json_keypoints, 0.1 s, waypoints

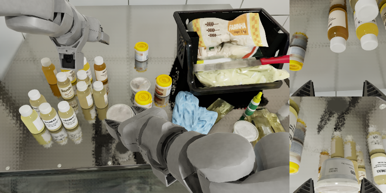R 558 -124 111, 70 39 -59, -49 87 0, 69. L 807 -42 175, 74 -11 -67, 15 99 0, 72. Camera 246 -148 547, 65 -7 -75, -7 -100 4
{"right": {"points": [473.4, -171.2, 182.0, 579.4, -162.7, 110.9, 535.9, -85.5, 110.5]}, "left": {"points": [718.2, -29.0, 255.6, 813.2, 3.1, 175.4, 799.8, -87.5, 175.5]}}

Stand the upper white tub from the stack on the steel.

{"right": {"points": [471.9, -170.5, 168.6, 576.1, -160.3, 96.5, 534.9, -87.0, 96.3]}, "left": {"points": [718.5, -28.7, 256.2, 813.1, 4.2, 175.3, 799.7, -87.8, 175.7]}}
